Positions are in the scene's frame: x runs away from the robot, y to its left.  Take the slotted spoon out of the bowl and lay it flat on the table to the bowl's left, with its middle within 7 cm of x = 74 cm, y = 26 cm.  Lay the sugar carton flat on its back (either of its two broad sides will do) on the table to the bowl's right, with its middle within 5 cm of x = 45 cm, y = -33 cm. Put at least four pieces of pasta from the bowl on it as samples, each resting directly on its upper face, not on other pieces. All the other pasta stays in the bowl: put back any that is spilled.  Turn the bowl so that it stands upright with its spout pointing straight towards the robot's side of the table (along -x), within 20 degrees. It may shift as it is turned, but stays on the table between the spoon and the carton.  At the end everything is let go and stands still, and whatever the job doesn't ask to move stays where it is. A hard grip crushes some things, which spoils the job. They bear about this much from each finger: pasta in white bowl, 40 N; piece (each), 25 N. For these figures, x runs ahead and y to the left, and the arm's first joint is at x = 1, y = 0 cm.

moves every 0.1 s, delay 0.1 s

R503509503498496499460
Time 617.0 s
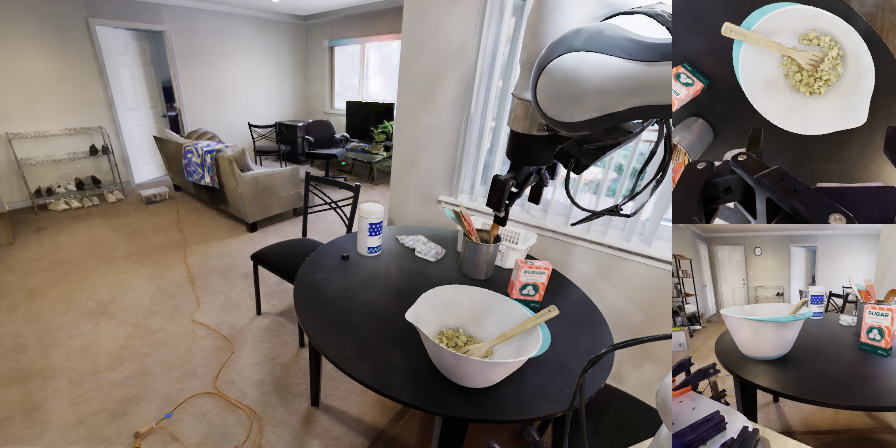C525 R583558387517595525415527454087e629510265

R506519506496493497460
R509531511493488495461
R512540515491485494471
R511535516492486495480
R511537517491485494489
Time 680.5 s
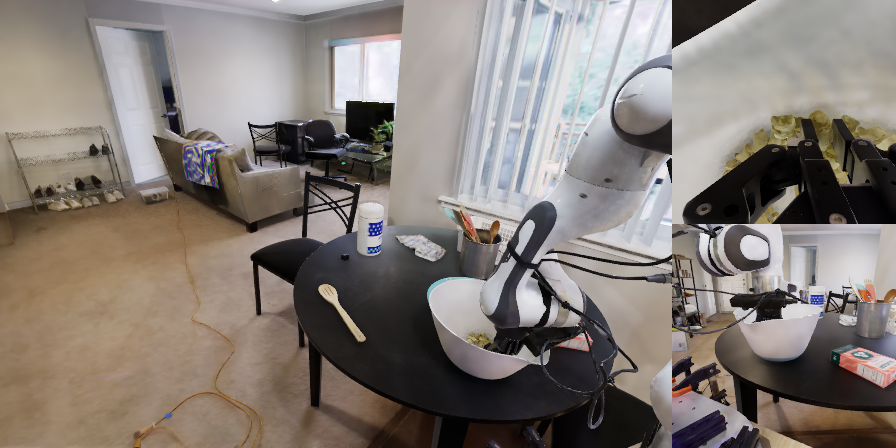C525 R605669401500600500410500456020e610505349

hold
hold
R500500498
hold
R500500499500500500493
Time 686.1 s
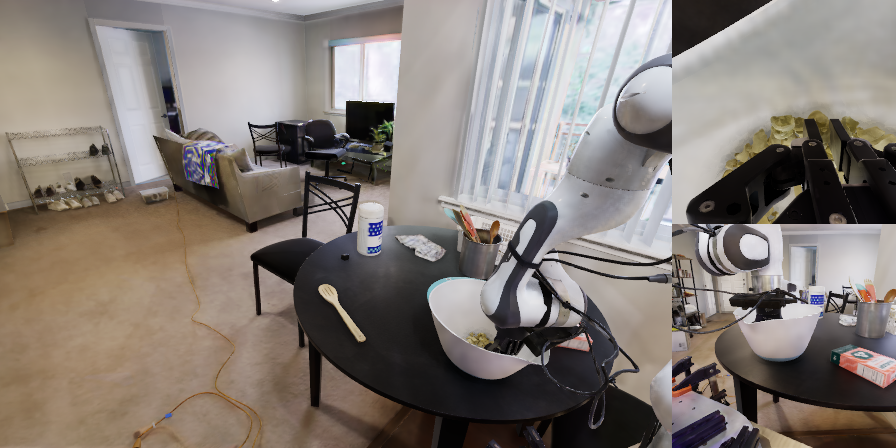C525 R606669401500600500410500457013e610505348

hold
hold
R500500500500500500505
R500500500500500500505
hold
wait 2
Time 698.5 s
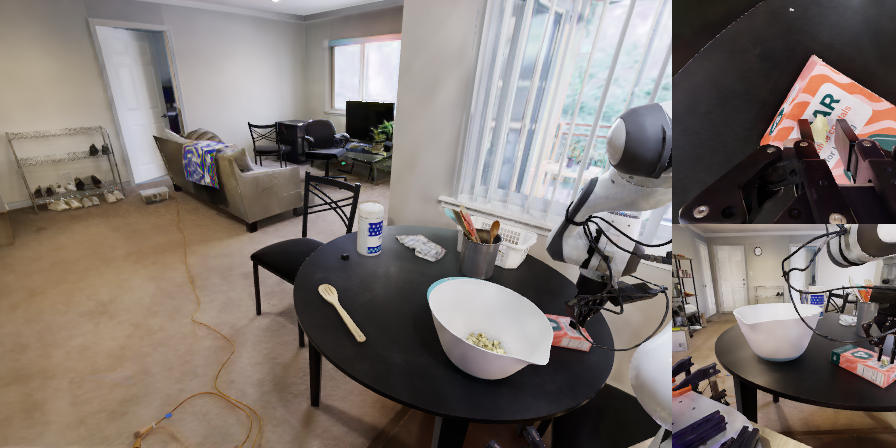C525 R677665435499600500404500473023e630517365

R500485498
R499472499
R488455498500501500511
R477443495500502499511
R464437492499504499509
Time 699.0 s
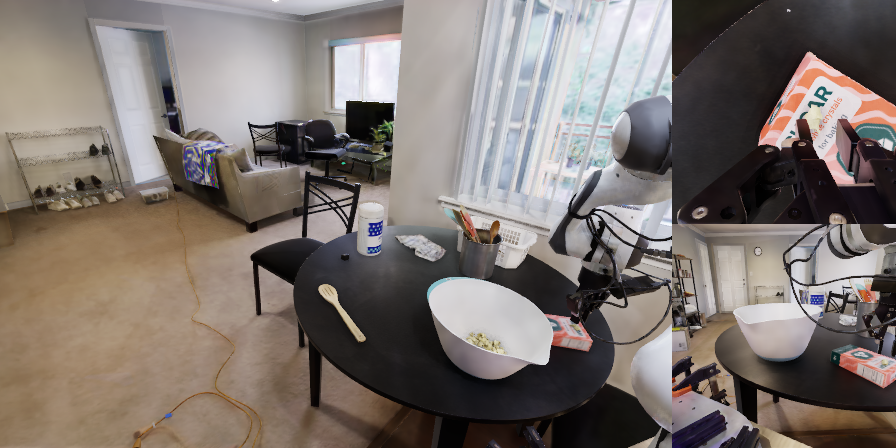C525 R676655435499600500404499473034e628513359

R455435489499505499500
R448439487500505500500
R446443486500505500500
R449457485500505499500
R453468486500505499500
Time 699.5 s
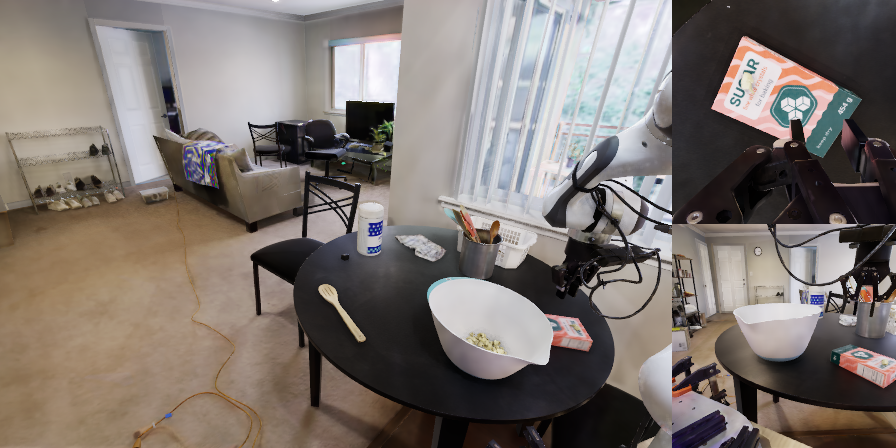C525 R656633433498600500402498478034e623502342

R456478488500504498500
R470487491500503498500
R470492493500503498500
R467496493500503498500
R461497493500503498500
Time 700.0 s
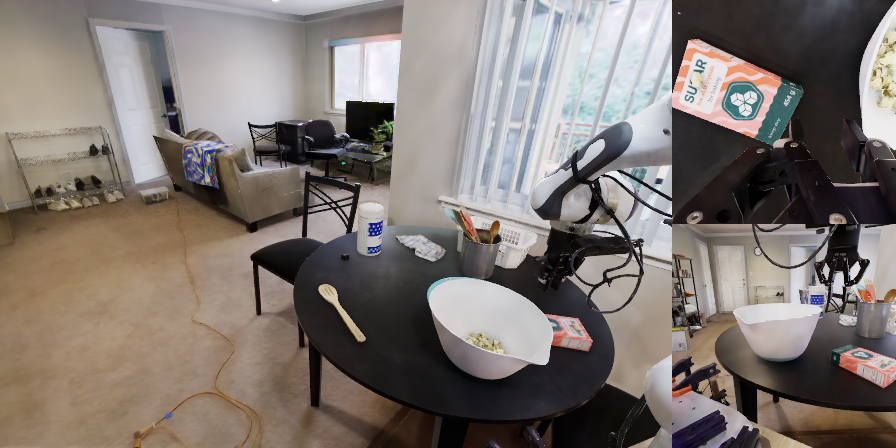C525 R641628429498600500402498482034e622498332

R469497496500502498500
R468498497500502498500
R467498497501503497500
R462499496501503497500
R470499498501502497500
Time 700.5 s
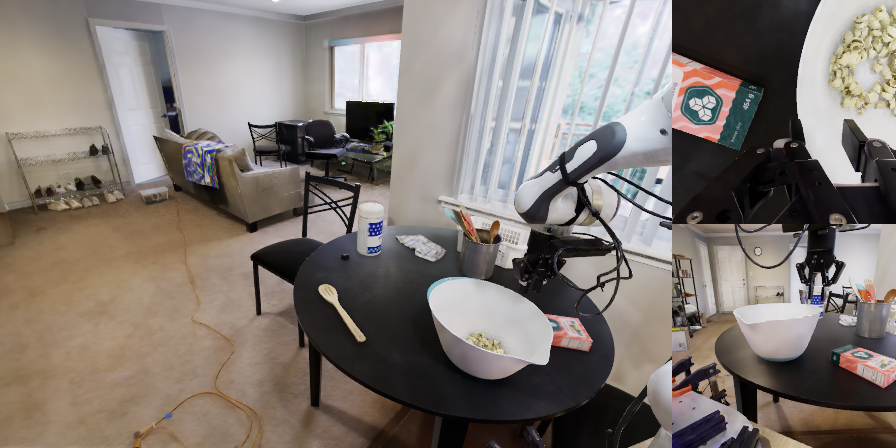C525 R626628426498600498401498484034e621497328

R468500498501502498500
R467500499502503498500
R461501498502503498500
R469501500502502498500
R468505501502502498500
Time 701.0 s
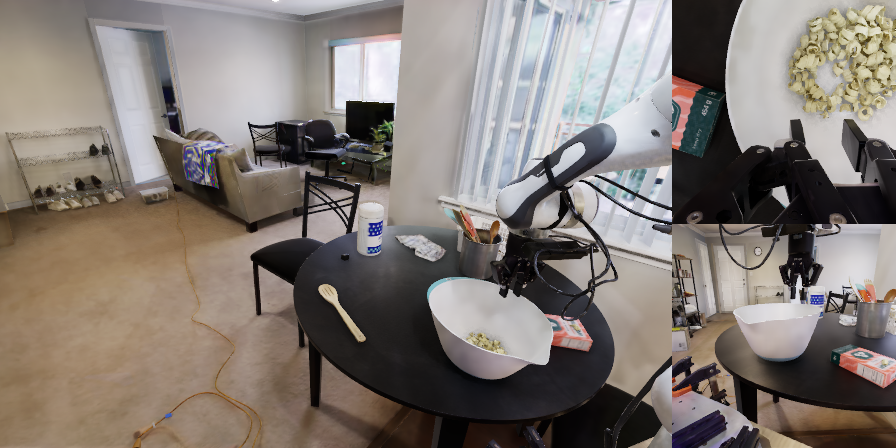C525 R611629423498600497401498486034e619497327

R467509502503503498500
R462512501503503498500
R470511503503502498500
R472520504502502498500
R475528506502502498500
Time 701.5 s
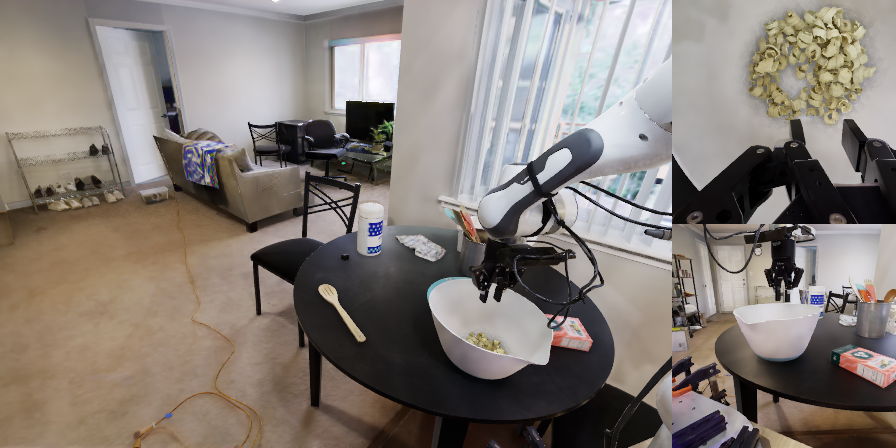C525 R599631421499600498401498488034e616497328

R476533506502502498500
R480530507
R483528508
R486525509
R488523509
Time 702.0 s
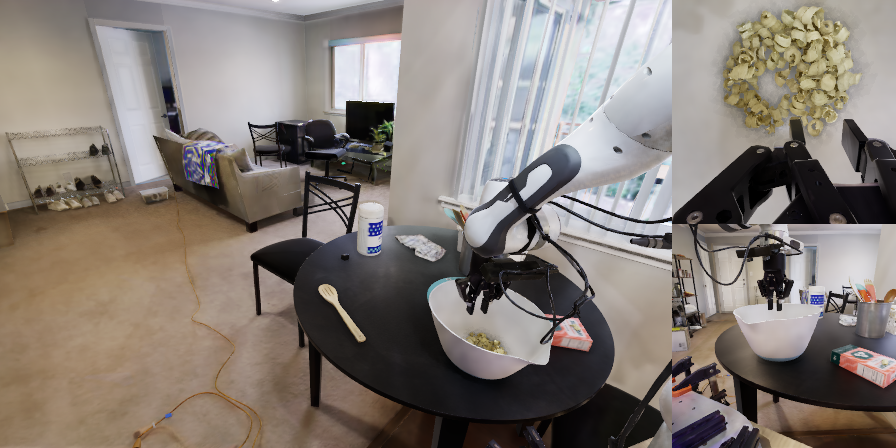C525 R592640420500600498401500488034e613499333

R488521509
R489519509
R490515509
R491513509
R490513509
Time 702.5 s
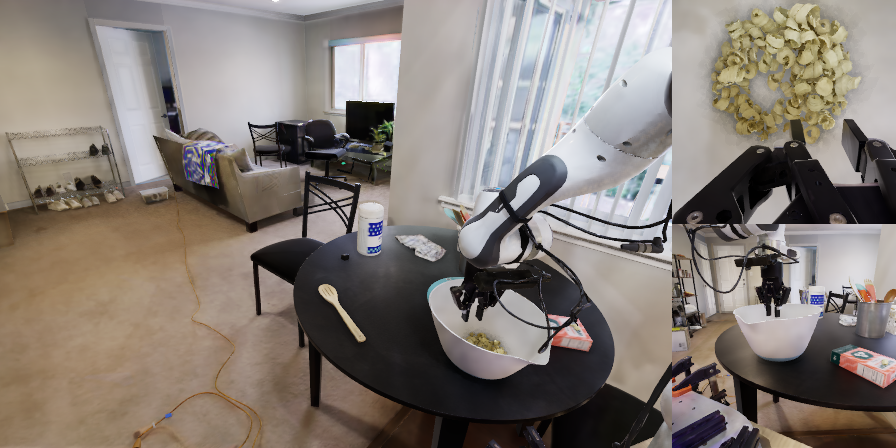C525 R591645419501600498401501488034e611500337

R490513509
R489515509
R490513509
R491511509
R492509509
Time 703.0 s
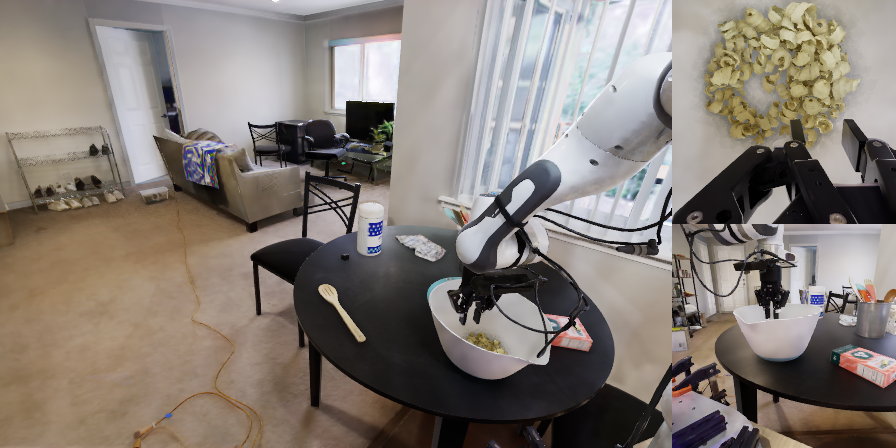C525 R589647419501600498401501488034e610501339

R493507510
R494505509
R497504508
R499502506
R500501503
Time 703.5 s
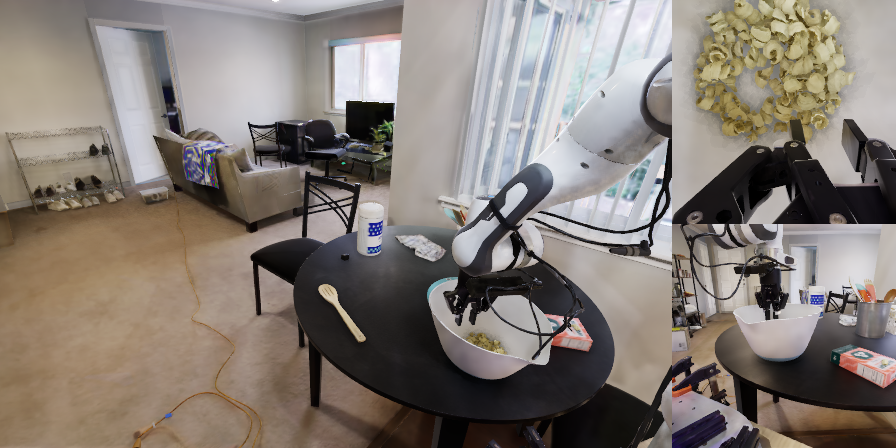C525 R587649421500600500401500490034e609502341

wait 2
R501498499
R501498499
R501498499
R501498499
R501498499
R501498499
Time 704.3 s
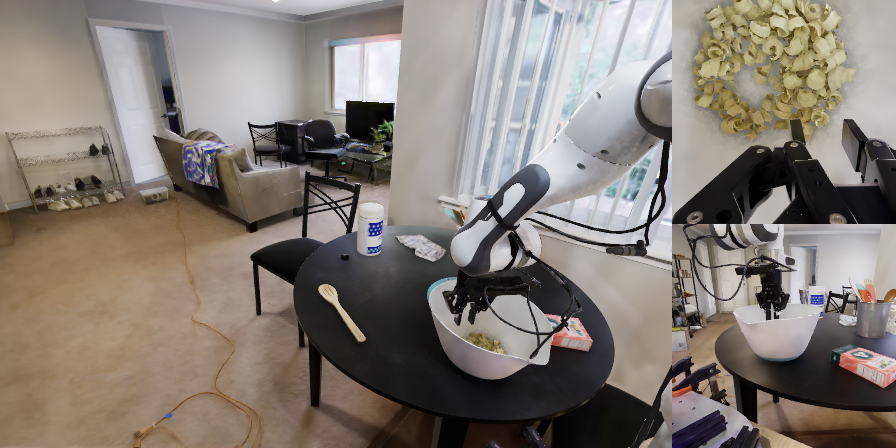C525 R587649422500600500401500490034e608502342

R501498499
R500498499
R500498499
R500498499
R501499499
R501499498
R501500498
R501500498
R501500498
R501500498
R501511498499500500489
R501523497499500500489
R501534498500500500491
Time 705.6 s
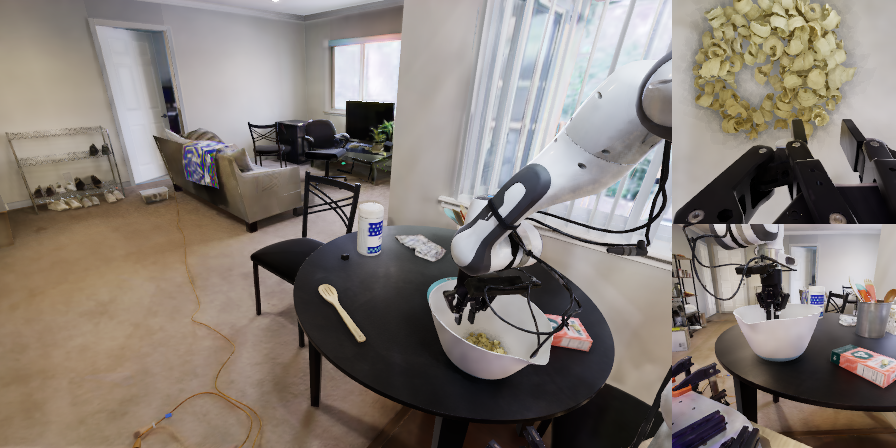C525 R588650421501600499400500490023e608503343

R500541501
R500537503
R499534504
R499529506
R499522507
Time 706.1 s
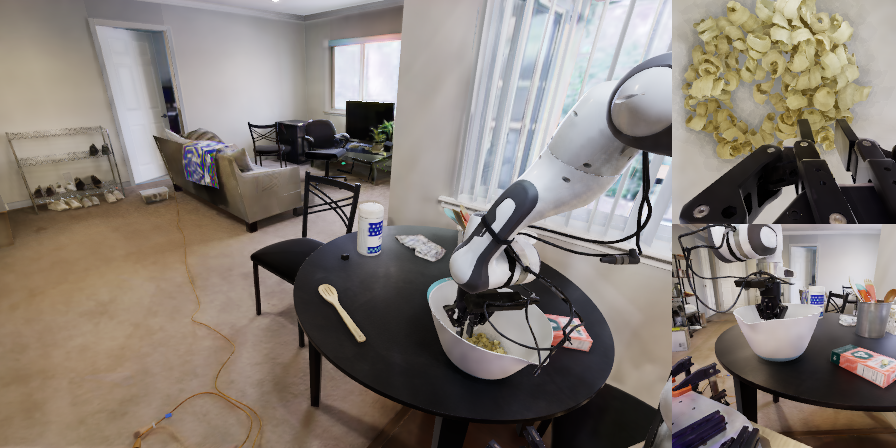C525 R588660419501600499400501491023e606506348

R498520508
R498519508
R498519509
R498517509
R498517509
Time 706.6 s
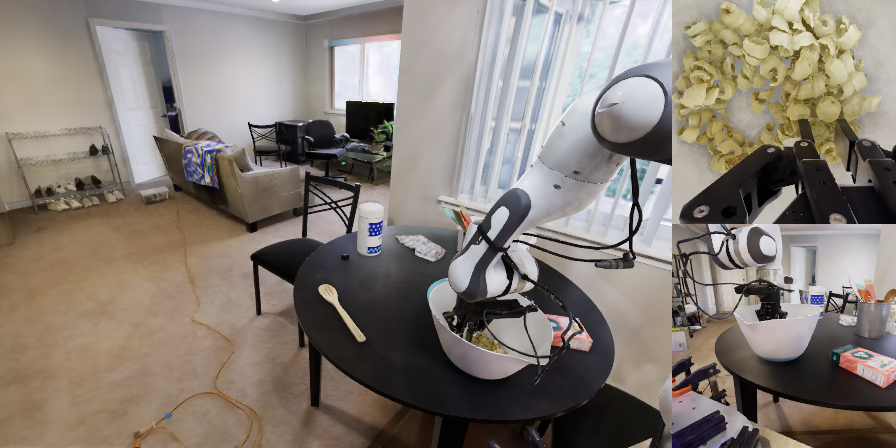C525 R588664419501600499400501491023e605508352

R498517509
R498518509
R498517509
R499514509
R499513507
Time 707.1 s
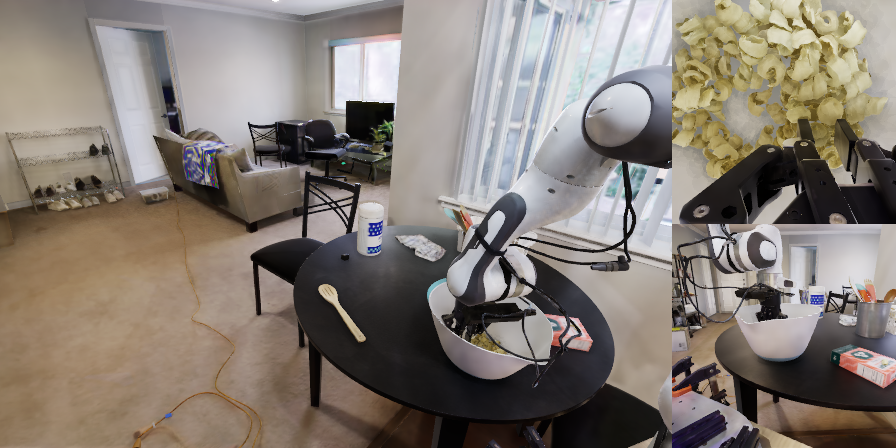C525 R588666420501600500400501491023e604509354

R500512506
R500512506
R500511506
R500510505
R500508503
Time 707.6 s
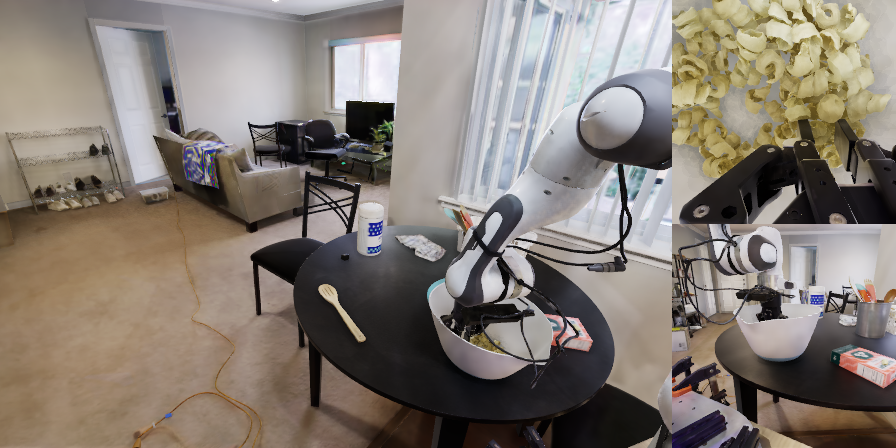C525 R588668421500600500400500490023e604510355

R500506501
R500505499
R500504498
R500504498
R500504498
R500503498499500500506
R500501498499500500506
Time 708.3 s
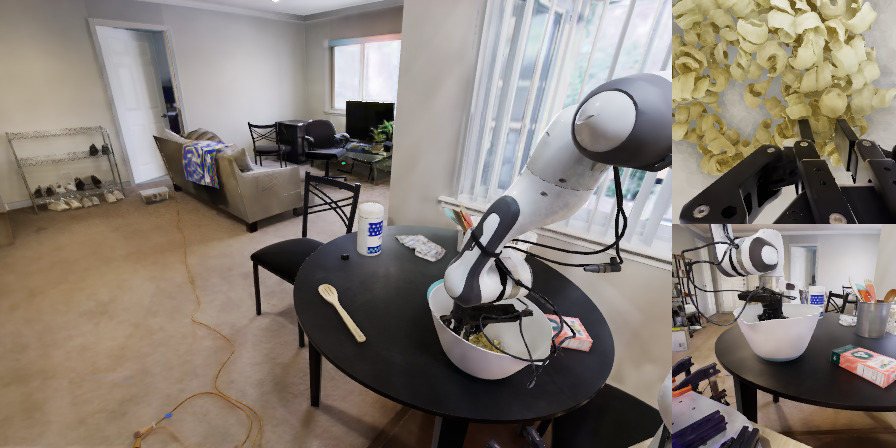C525 R588668422500600500401500490023e603511356

R500501498499500500506
R499501497
R499501497
R499501497
R499501497499500500493
R499501497499500500493
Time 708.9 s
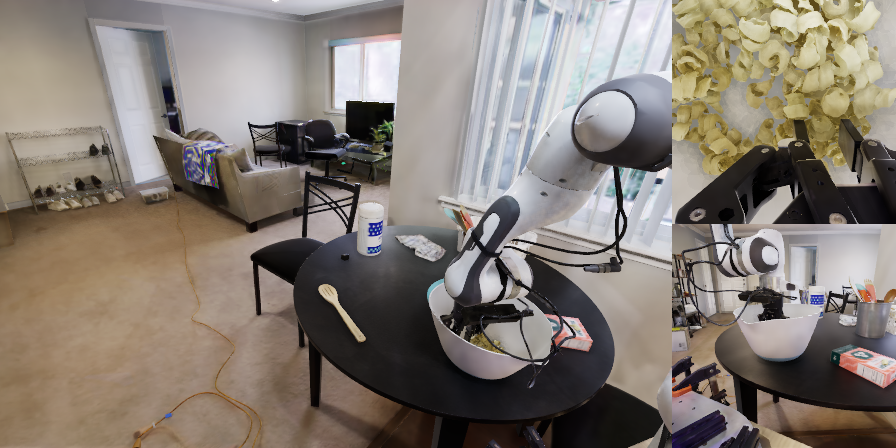C525 R588669422500600500401500490027e603511357

R499501497499500500495
R500500498
R500500498
R500500498
R500500498
R500500498
R500500498
R500500498
R500500498499500500505
R500500498499500500505
hold
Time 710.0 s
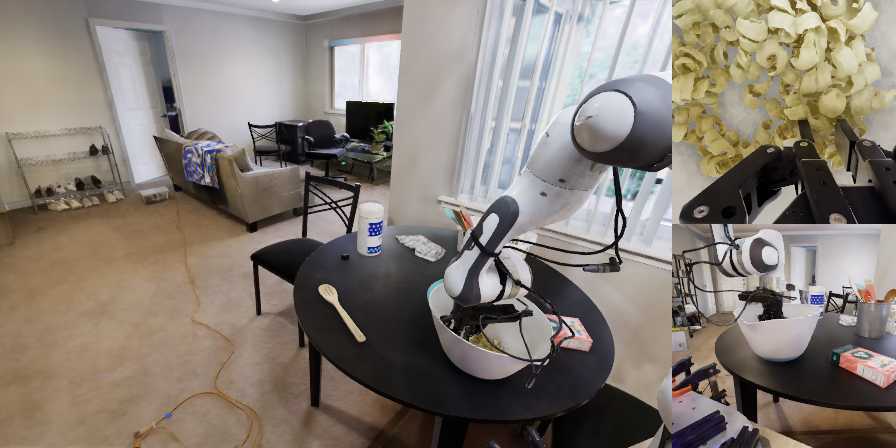C525 R588669422500600499401500490027e603511357

hold
hold
hold
R500499500501500500494
R501499501501500500494
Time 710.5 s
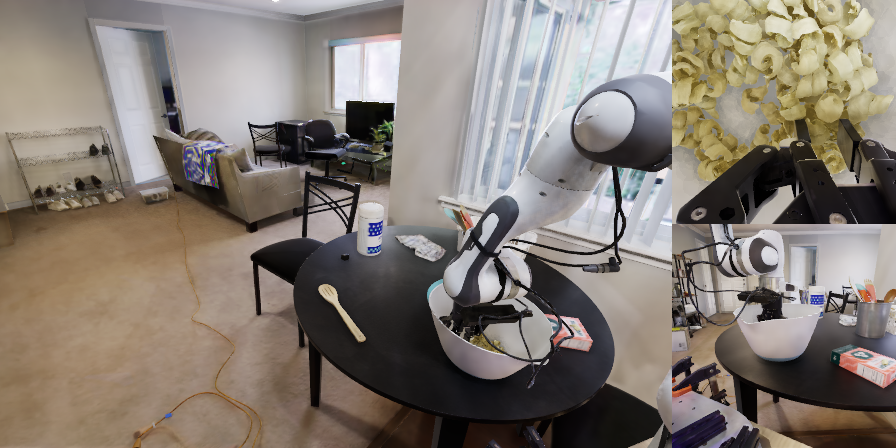C525 R587669421500600498401500490026e603511357

R502498502
hold
hold
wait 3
R501499501501500500505
R501499501501500500505
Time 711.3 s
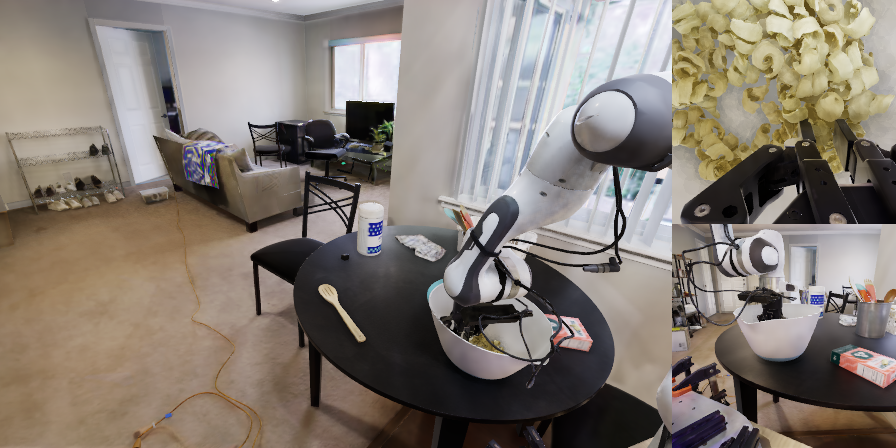C525 R588669421500600499401500490022e603511357

hold
hold
hold
hold
R499499501501500500494
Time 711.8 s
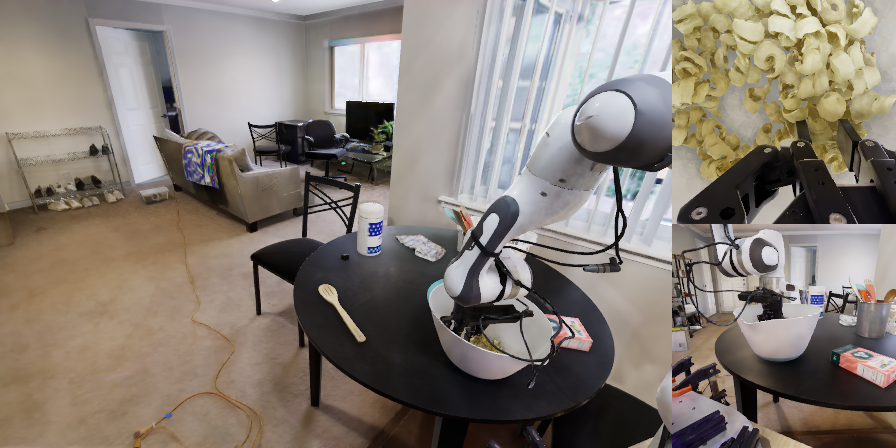C525 R588669421500600499401500490026e603511357

R499499501500500500494
hold
hold
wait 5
R499499500500500500506
R499499500500500500506
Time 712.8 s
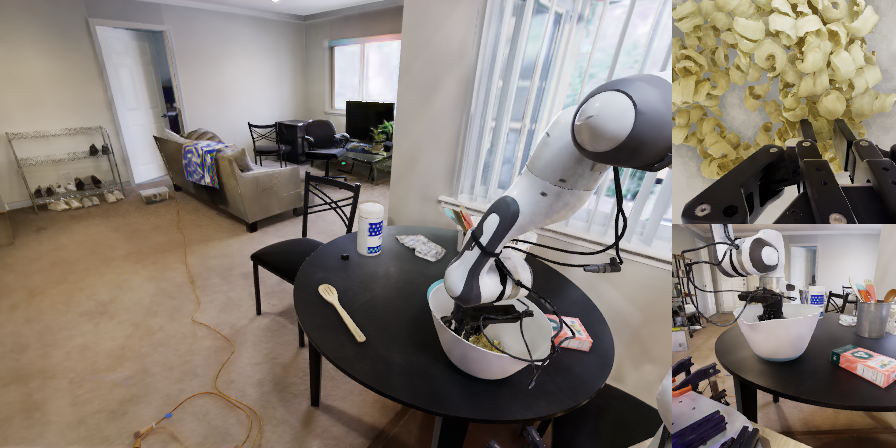C525 R588669421500600499401500490021e603511357

hold
hold
hold
hold
R501499500500501500493
R501499500500500500493
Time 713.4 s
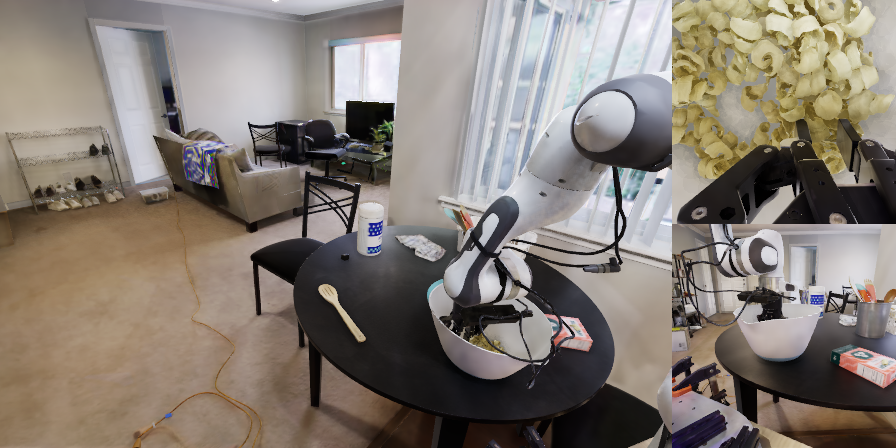C525 R587669421500600499401500489024e603511357

R501499500500500500495
hold
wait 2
R500500499500500500505
R500500499500500500505
hold
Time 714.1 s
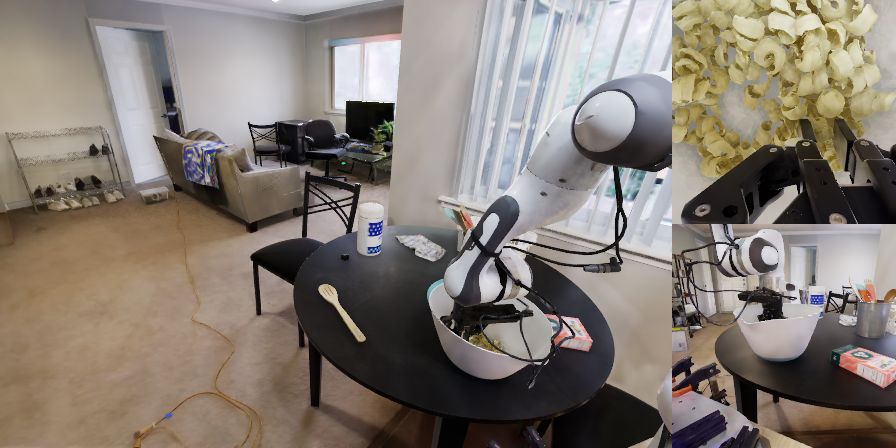C525 R588669421500600500401500490024e603511357

hold
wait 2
R501500500500500500494
R500500500500500500494
hold
hold
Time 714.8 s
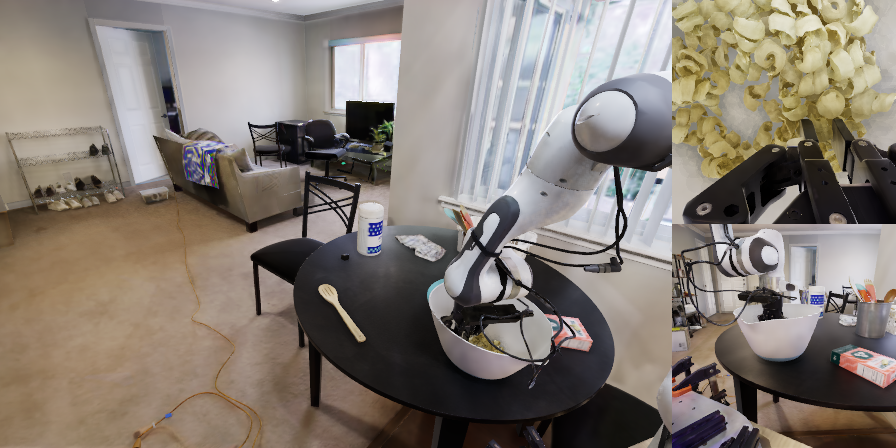C525 R588669421500600500401500490018e603511357

hold
hold
R499500500500500500506
R500500500500500500506
hold
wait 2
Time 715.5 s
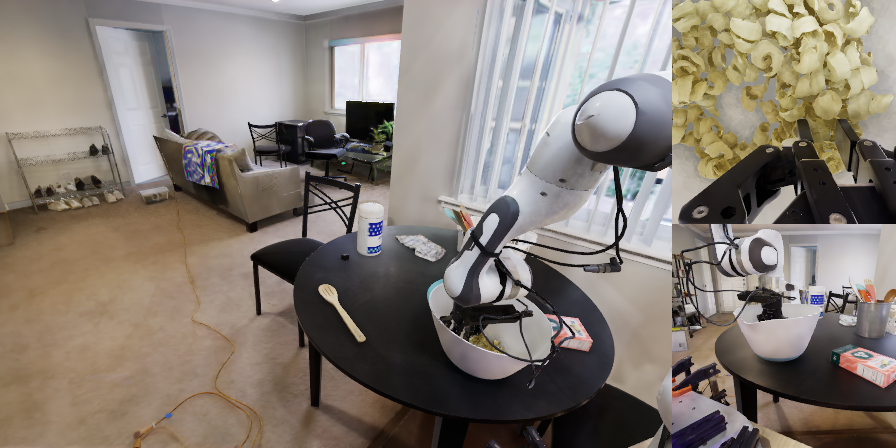C525 R587669421500600499401500489024e603511357

hold
R501500501500500500493
R501500501500500500493
R501500500500500500495
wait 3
R499500500500500500505
R499500500500500500505
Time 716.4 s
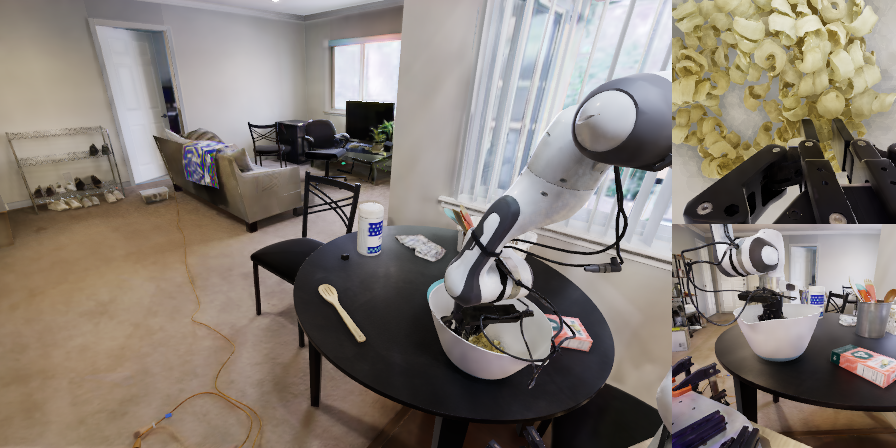C525 R588669421500600500401500490018e604511357

hold
hold
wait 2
R501500500500500500494
R501500500500500500494
hold
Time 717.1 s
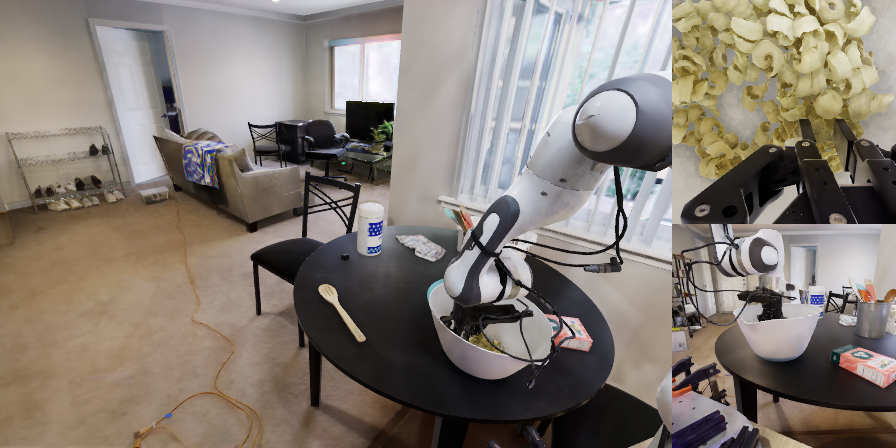C525 R588669421500600500401500490017e604511356

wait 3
R500489500
R500478500
R503463500
R507450500
R514437499
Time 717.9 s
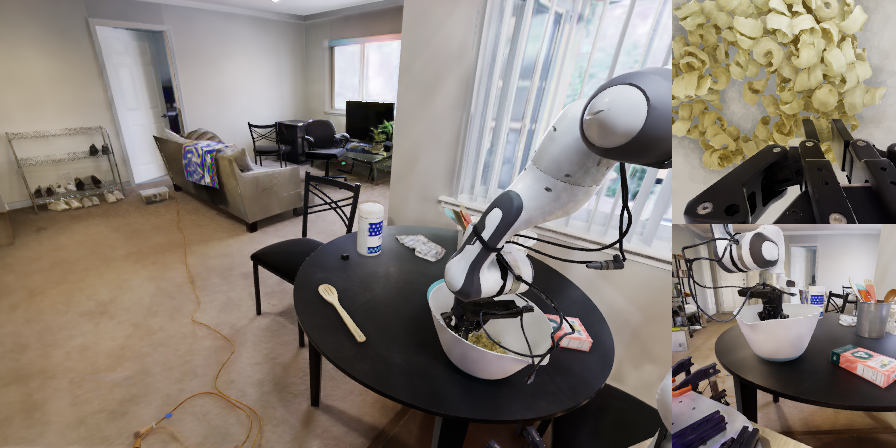C525 R587663422499600499401499490017e606508351

R520429497
R523426496
R524427495
R522437494
R521446494
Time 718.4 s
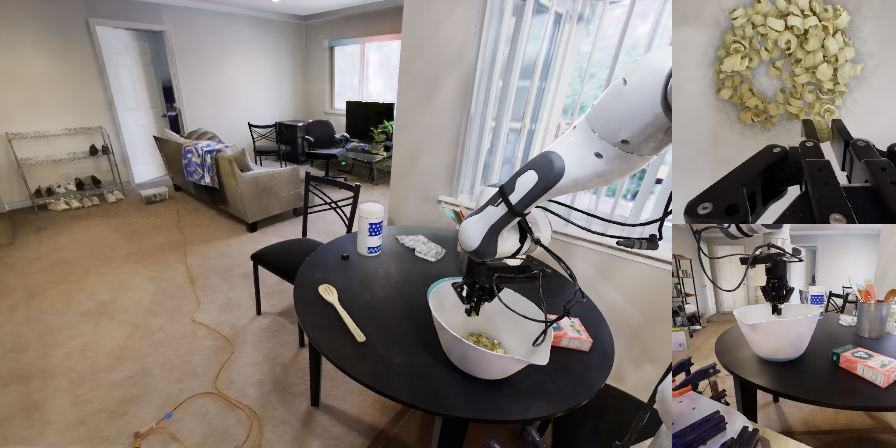C525 R593638423499600499401499490017e613499335

R517461495
R515471496
R511483497
R509492498
R508497499
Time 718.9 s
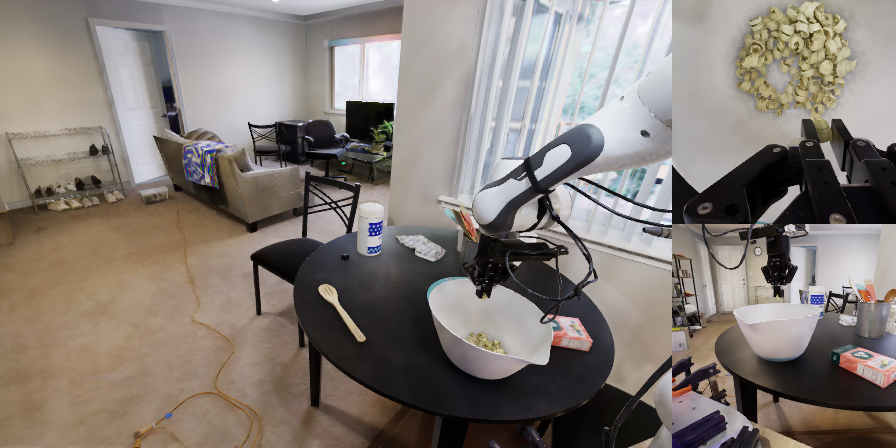C525 R596627422499600499400499491017e617497324

R507499500
R507498501
R507498501
R506498501
R504498501
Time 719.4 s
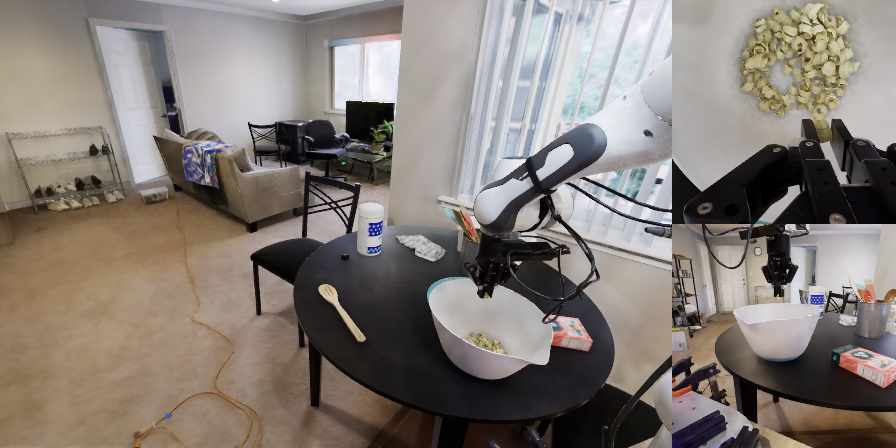C525 R597627421500600499401499490017e617497324

R502498500
hold
hold
hold
hold
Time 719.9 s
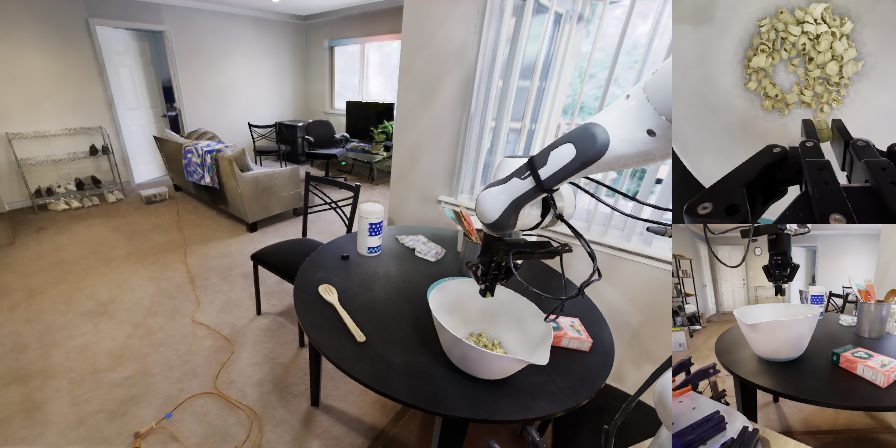C525 R598626422500600500401500490017e617496323

hold
R512501503500501500500
R524501506500503500500
R537501510500505500500
R544501513500506500500
R544501514500506500500
R543501516500506499500
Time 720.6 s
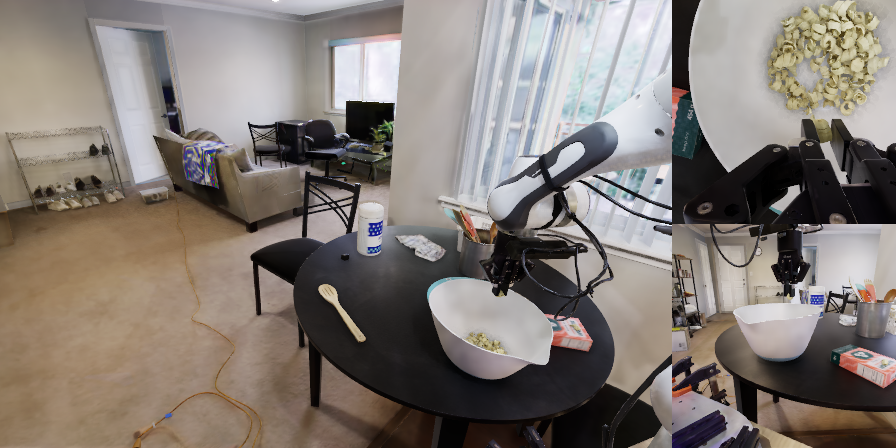C525 R611626423499600500400499495017e619497324

R543501519500506499500
R543502520500505499500
R545504522499505499500
R546506522499506499500
R545506523499506499500
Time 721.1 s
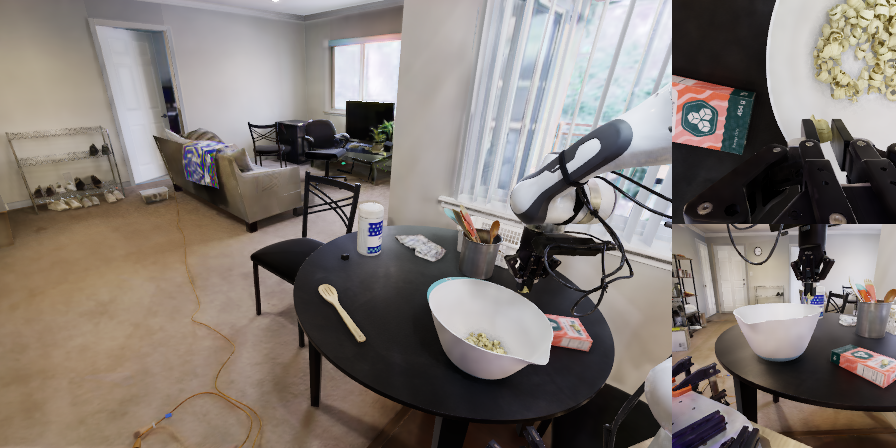C525 R628625427500600501400500503017e621497326

R545507523498506500500
R545508523498506500500
R544509524499506500500
R542515524499506501500
R540521524499506501500
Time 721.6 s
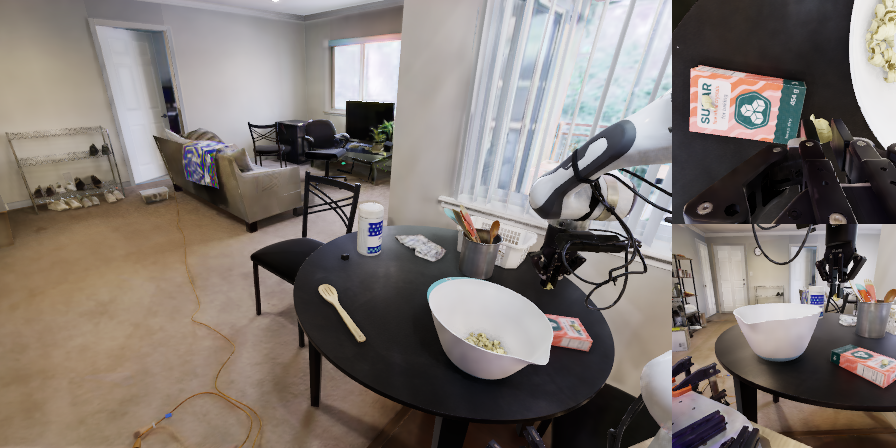C525 R646626431501600500400501510017e623499332

R538525524499505501500
R535533524500504501500
R532539525500504501500
R530544525501503501500
R528548524
